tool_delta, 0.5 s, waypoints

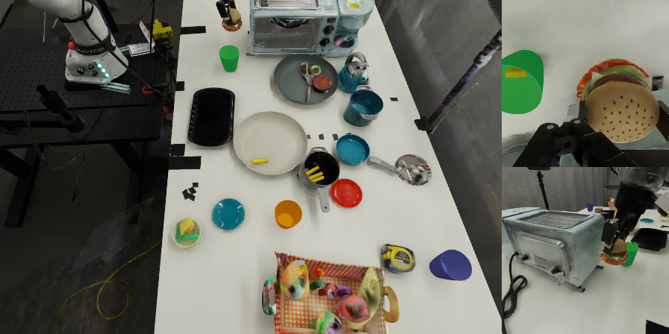R -68 707 1008, 25 97 -3, 20 -2 98, 66. Camera 844, 1 89 45, 100 -1 0

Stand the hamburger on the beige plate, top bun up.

R502494494501500497460
